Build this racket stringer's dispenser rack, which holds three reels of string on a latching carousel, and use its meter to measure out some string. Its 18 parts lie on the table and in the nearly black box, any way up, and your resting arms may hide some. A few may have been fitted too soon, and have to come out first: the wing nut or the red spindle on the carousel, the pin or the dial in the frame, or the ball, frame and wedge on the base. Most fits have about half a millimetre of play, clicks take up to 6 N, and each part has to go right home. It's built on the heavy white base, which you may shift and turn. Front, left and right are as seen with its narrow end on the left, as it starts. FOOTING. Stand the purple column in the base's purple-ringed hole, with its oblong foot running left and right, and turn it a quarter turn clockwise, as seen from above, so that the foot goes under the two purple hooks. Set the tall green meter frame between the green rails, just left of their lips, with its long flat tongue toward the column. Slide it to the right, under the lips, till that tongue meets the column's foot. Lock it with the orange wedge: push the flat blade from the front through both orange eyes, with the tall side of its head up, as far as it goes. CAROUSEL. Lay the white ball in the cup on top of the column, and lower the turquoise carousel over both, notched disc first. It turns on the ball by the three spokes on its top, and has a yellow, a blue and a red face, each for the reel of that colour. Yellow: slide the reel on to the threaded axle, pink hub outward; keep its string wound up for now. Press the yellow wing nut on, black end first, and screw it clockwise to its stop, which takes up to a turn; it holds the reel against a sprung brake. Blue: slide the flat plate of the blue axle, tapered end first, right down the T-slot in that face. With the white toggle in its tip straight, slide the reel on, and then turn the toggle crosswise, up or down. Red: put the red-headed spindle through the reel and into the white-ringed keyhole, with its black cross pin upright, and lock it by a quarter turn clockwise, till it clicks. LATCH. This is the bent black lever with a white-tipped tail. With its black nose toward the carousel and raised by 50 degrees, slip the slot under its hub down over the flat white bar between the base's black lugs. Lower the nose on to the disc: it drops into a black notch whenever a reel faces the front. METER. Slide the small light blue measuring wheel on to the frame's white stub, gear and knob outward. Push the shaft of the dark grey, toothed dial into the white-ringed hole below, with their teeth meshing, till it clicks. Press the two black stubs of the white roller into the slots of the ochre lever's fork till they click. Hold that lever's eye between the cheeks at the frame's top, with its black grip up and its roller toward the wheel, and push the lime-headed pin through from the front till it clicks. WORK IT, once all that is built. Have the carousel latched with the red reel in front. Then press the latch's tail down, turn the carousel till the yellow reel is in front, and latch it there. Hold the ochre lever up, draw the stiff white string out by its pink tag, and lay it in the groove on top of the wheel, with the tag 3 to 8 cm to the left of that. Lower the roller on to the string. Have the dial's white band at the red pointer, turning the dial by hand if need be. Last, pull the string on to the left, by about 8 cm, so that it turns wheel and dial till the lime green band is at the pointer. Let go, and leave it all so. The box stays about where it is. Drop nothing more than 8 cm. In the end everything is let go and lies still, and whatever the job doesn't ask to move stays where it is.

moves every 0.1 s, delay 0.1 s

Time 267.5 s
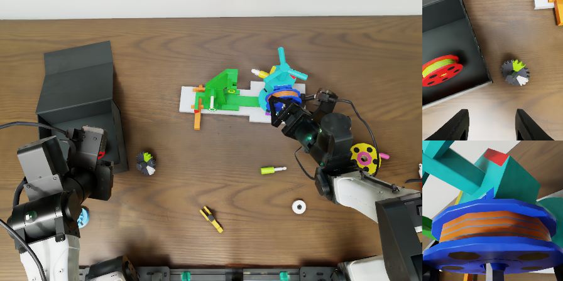C570 R539695345456535583568573505085 L441677301508582557599501485034

R500499508
R500499509
R500499507
R499500502
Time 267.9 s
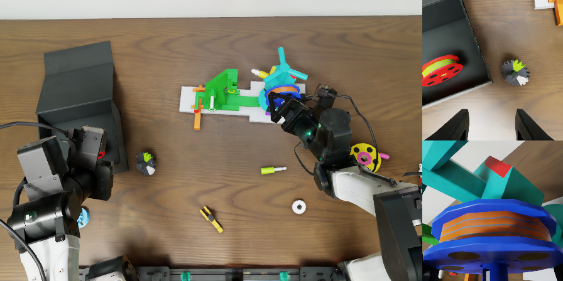C570 R539695348456534583568573505085 L441677301508582557599501485034

R498501500
hold
hold
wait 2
R499500500499501500514
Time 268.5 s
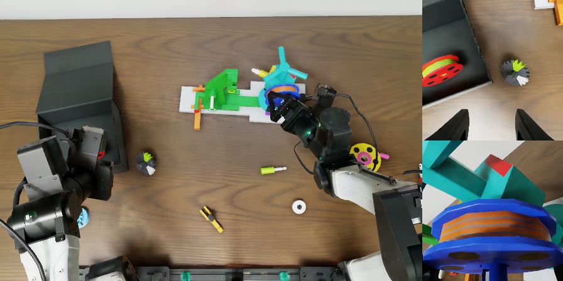C570 R539695348456534583568573506085 L441677301508582557599501485034

R500500500499501500508
R501500500499501500507
hold
R500502498
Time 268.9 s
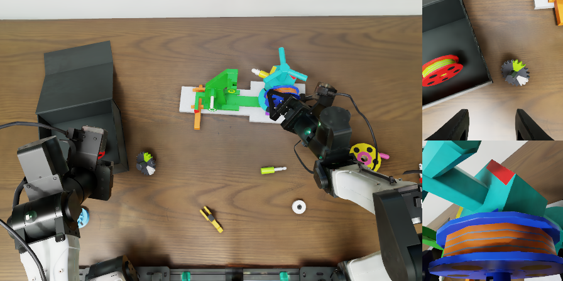C570 R539694348456534583568573506091 L441677301508582557599501485034

hold
hold
hold
hold
